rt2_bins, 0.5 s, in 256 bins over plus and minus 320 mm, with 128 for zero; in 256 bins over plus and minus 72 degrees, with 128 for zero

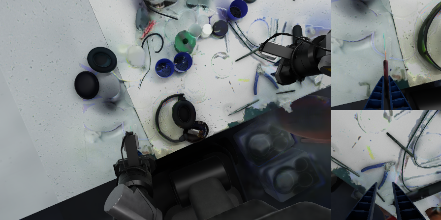R 329 -327 110, 0 0 -100, 75 -67 0, 29. L 225 195 59, 31 -5 -95, -17 -99 0, 8. Camera 357 104 843, -4 -7 -100, -34 -94 7

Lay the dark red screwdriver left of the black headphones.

0 100 153 103 138 120 197 179 128 128 128 128 128 128 255
